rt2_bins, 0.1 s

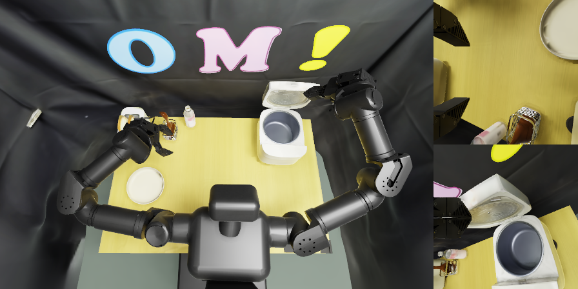R 566 -351 429, 41 39 -82, -89 38 -26, 0. L 389 266 255, 4 -45 -89, 100 10 0, 90. Camera -25 44 1283, 38 0 -93, 2 -100 0

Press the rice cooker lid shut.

0 146 125 131 140 131 103 255 128 128 128 128 128 128 44
